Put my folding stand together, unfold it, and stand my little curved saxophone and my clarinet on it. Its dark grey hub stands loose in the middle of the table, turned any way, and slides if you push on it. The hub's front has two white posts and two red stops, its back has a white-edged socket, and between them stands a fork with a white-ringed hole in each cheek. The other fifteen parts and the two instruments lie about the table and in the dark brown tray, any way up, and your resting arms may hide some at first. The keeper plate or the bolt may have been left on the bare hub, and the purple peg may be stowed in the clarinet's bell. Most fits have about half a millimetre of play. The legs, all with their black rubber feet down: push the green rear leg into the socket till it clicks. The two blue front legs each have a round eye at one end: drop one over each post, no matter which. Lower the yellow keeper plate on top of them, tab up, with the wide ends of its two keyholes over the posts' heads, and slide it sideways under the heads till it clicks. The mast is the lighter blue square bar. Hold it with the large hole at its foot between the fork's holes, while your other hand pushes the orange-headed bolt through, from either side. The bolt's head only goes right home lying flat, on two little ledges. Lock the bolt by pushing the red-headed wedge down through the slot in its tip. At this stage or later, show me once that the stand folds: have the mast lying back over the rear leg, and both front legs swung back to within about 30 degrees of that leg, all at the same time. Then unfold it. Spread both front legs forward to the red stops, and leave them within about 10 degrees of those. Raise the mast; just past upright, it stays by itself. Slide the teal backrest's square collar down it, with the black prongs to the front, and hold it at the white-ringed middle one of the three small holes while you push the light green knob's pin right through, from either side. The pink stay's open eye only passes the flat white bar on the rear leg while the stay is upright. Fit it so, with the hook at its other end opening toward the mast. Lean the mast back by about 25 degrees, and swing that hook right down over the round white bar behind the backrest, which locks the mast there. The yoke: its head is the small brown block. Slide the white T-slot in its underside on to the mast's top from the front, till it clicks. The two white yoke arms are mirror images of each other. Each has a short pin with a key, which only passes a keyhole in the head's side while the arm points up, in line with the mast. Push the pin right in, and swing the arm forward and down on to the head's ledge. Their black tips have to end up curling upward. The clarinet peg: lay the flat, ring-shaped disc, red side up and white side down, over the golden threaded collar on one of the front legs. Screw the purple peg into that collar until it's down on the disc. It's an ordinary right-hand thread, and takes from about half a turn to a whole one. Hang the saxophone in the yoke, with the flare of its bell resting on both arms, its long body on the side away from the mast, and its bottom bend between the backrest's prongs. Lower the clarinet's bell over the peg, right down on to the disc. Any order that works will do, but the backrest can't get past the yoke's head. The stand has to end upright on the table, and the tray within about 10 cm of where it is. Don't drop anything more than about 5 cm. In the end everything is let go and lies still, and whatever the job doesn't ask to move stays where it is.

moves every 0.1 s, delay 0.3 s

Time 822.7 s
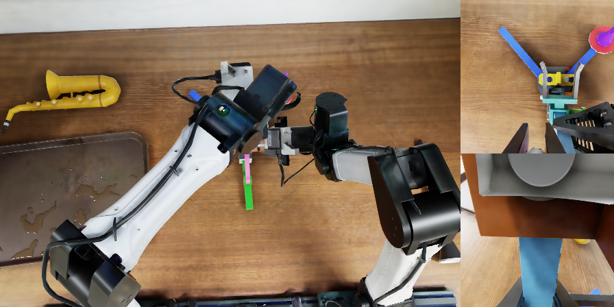C569 R506692328401511501496454589017 L502668333494583555599500510012

L497515497498499503500
L497514497498499503500
L497512496497499502500
L497509496497499502500
L498507495497500501500
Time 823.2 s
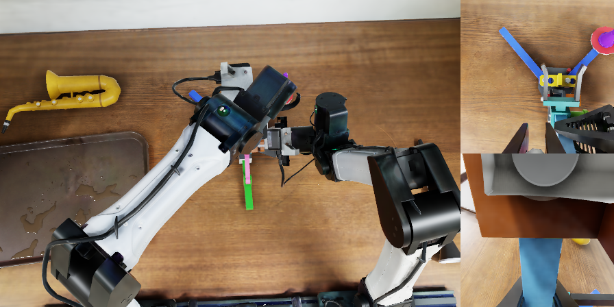C569 R506692328401511501496454589017 L502669333493583556599500511012

L500504496
R501500503 L500503496
R501500503 L501502496
R501500503 L501502496
R501500503 L501501496
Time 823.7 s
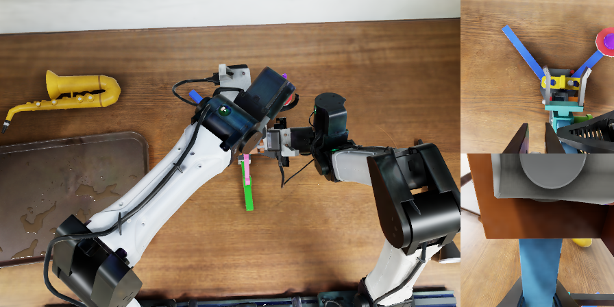C569 R506692328401511500495454588017 L501671334492583555599501513011

R501500503 L501501496
R501500503 L501501496
R501500503 L501501497
R501500503 L501501497
R501500503 L501501496
R501500503 L501501497
R501500503 L501501497
R500500502 L501501497
L501501497
R500500502 L501501497
R500500502 L501501497
L501501497
L501501497
L501501497
L501501496
L502501496
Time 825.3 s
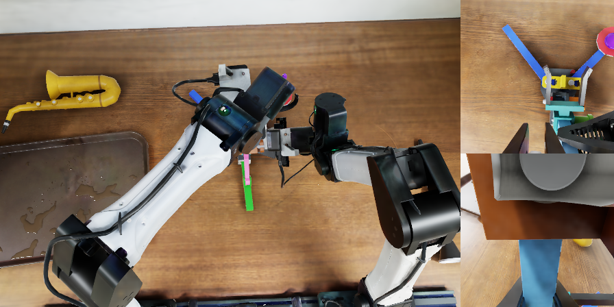C569 R506692328401511500495454589017 L501671334491583555599502513011

L500503497496501499500
L498504497493500498500
L498506497491500498500
L501505497489501498500
L502505497489502498500
L503505497488502498500
L503505497488502498500
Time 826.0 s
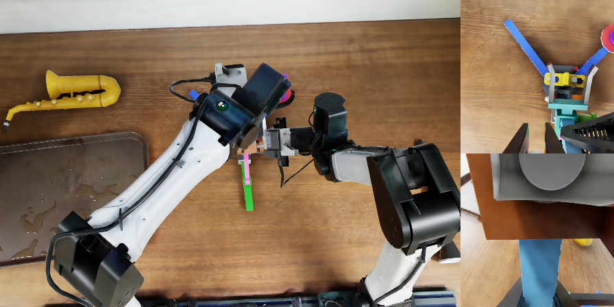C569 R506692328401511500495455589017 L500672334491586551599501515011

L503505497488503498500
L503502497492503498500
L503501497495503498500
L503500496497503498500
L503500496497503499500
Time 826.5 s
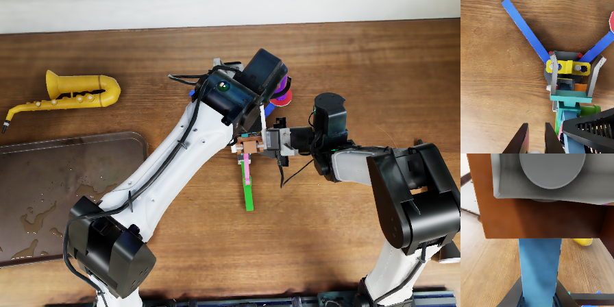C569 R506692328401511500495455589017 L499675334492592539599502516011

L503500496497503499500
L503500497497503499500
L503499497497503499500
L503499497497503499500
L503499497498503499500
L503499498498503499500
L502499497498503500500
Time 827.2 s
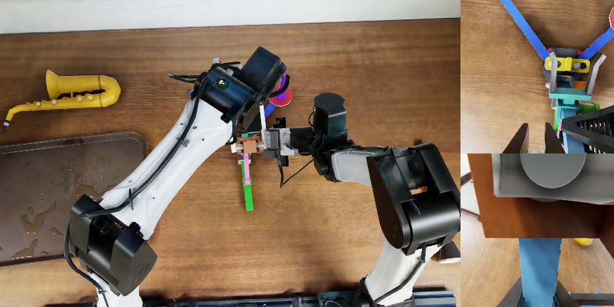C569 R506692328401511500495455589017 L499675334493592537599501516011

L502499497498503500500
L502499498498503500500
L502499498498503500500
R500500500501500500521 L501499499499502500490
R500500500501500500521 L501499499500501500490
R500501499501500500513 L501499500500501500518
R501503496 L501499500500501500518
R501504496 L501498501501501500513
R501504496 L499489507505500500500
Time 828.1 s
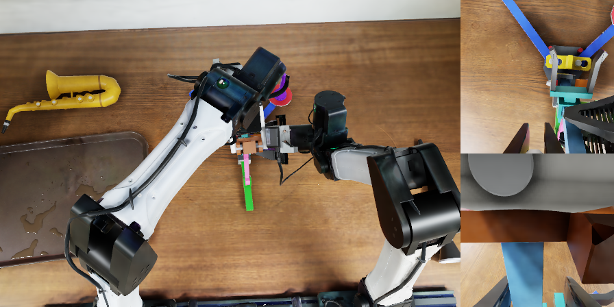C569 R506691329401511501496455589036 L499675333493593536599502515012

R501504495 L497483509507499500500
R501504496 L497483510508499500500
R501504496 L497483510507499500500
R501503496 L498484509507499500500
R500502497 L498485507506500499500
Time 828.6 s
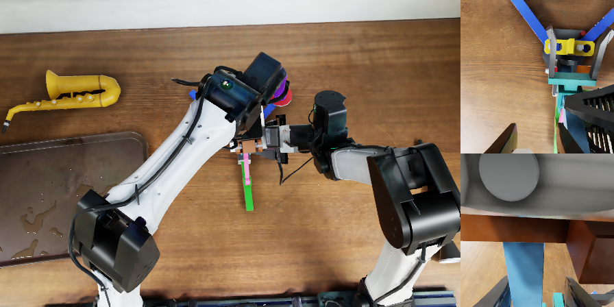C569 R506691329401511501496455589036 L500680330494595530599502514027

R500501498 L499488504504500499500
L499491502
L500494501
L500498500
hold
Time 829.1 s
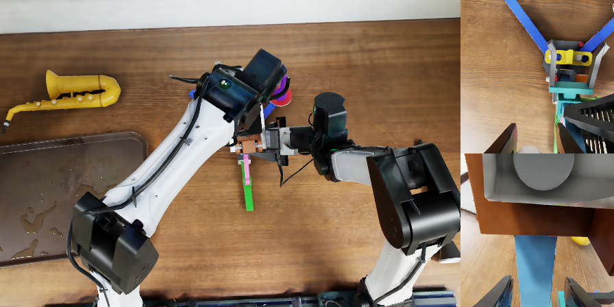C569 R506692328401511501496454589036 L500677333493594535599502514027

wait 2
R511499500 L501490495
R522498500 L502479491
R532496501 L502472488
R535492502505500501500 L504470488
R530490503507501500500 L504470487
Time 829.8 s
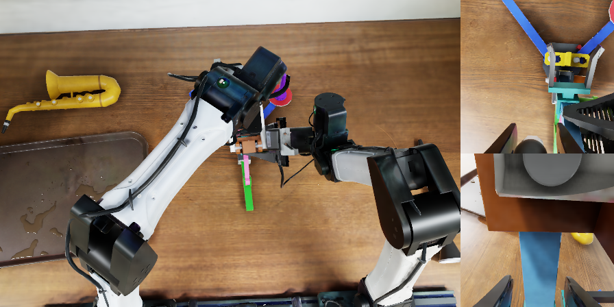C569 R507692328401512500495457590036 L499674332493593535599502514027

R526487506510502499500 L503471488
R524487508506506495509 L500478492500495498500
R525489509502510493509 L496486496499491498500
R527492511498514490505 L488499502498484497529
R530498509493516488500 L481509507498479495529
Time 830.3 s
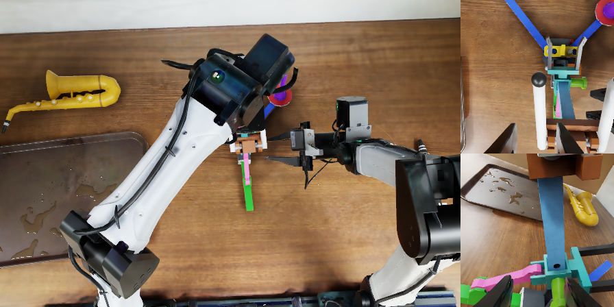C569 R520693325401515503498468595038 L500659327495593537599500512027

R533504506488517487500 L470519512496475494514
R535508504486517487500 L460523514496473494500
R534509504487516487500 L458524513495474493500
R533507504488515488500 L460524511495476493500
R528505505491512489500 L468523507495481493500
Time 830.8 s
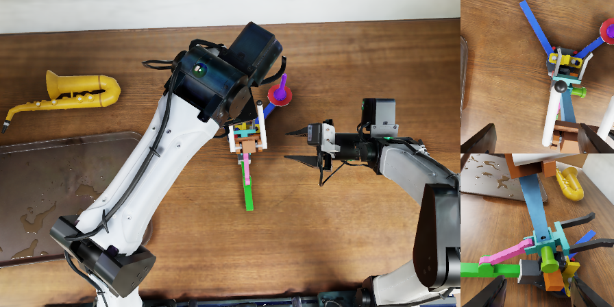C569 R531690326405528517510476596045 L494655329494592538595494530056

R527503506492512490500 L469525507495483494500
R528502508492512490500 L468527508495483494500
R529500508492512490500 L465528509495483494500
R531499509492512490500 L464530510494483493500
R532498509493512490500 L464530509494484493500
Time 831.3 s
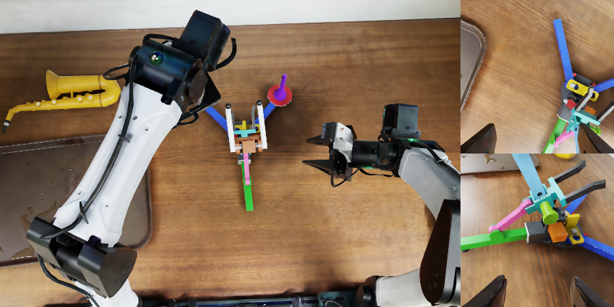C569 R541693323414544525524491597045 L478660335491593536583488554056

R532498508493512490500 L464530509495484493500
R532498507492512490500 L465533509494484493500
R533499507491512490500 L465535509494484493500
R534499507492512490500 L466537510493485493500
R535500507492513490500 L466543511492485493500
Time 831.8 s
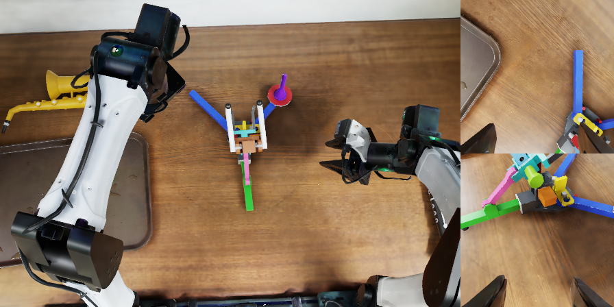C569 R552694323423556530536501593045 L463666342489593535570482569056

R535500506491513490500 L467547512491485493500
R534499505491513490500 L467548511491485492500
R535499505491513490500 L467548510492485492500
R535500504490513490500 L467546511493484492500
R536500504490513490500 L468547510492484492500
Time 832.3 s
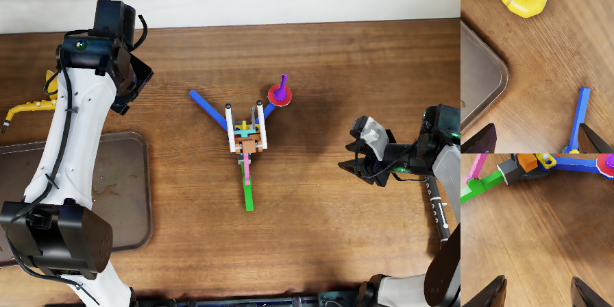C569 R563696322434568531549508587045 L447672349489593534554477581056

R536502504490513490500 L468548511492484491500
R536504503489513490500 L468544514494483491500
R535505502488513491500 L468538516497483491500
R536507501487513491500 L469537516498482491500
R537509500486514491500 L469539516497481490500
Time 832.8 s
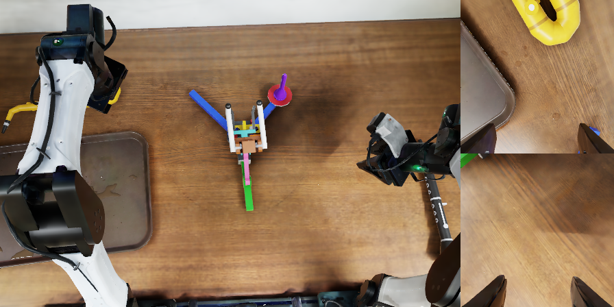C569 R574696321446578531562512578045 L433684354488595528537478590056

R535509500487513491500 L472539514497482490500
R537509500486514490500 L473542514497481490500
R540509499485516490500 L473543513497479490500
R535508500488514491500 L479537511497482491500
R536509499487515490500 L482538508497481490500
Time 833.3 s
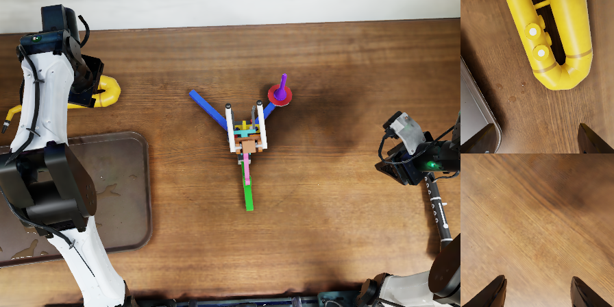C569 R584697319459587526574514566045 L419693361489596526516476596056

R538510497485516490500 L484538508497480490500
R542512496482518488500 L489533504497484491500
R543513495482519487500 L494529498496489492500
R542513495482520486500 L498522496496493494500
R542513494482520486500 L500519497497495495500
